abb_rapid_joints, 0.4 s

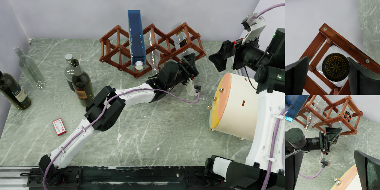R joints -16 69 89 -46 -41 -18, 324 -294 387, 84 44 -32, 46 -89 -1, 87. L joints -53 150 118 26 3 96, 473 -252 157, 58 -81 -10, 3 14 -99, 64. Camera -180 -4 949, 51 -3 -86, -1 -100 3
T_ROB_R: MoveAbsJ [-16.3,69.2,88.8,-46.1,-41.1,-17.8], vmax, fine, tool0;
T_ROB_R: g_MoveTo 86.5;
T_ROB_L: MoveAbsJ [-53.0,149.8,117.7,26.1,2.9,96.5], vmax, fine, tool0;
T_ROB_L: g_MoveTo 63.9;

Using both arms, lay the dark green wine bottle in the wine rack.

T_ROB_R: g_MoveTo 86.6;
T_ROB_L: MoveAbsJ [-52.9,150.3,116.7,23.6,2.7,94.2], vmax, fine, tool0;
T_ROB_L: g_MoveTo 64.1;
